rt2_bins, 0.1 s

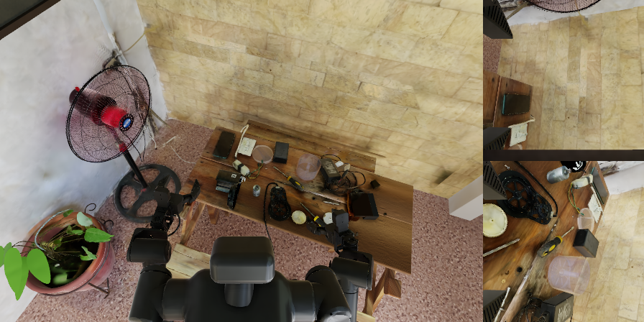R 375 -339 133, 78 23 -58, 29 -96 1, 108. L 483 227 254, 95 -16 -27, -17 -99 -1, 108. Camera -98 0 1244, 55 -1 -83, 0 -100 1

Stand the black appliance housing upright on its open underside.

0 128 128 128 128 128 128 0 131 124 124 128 141 133 0
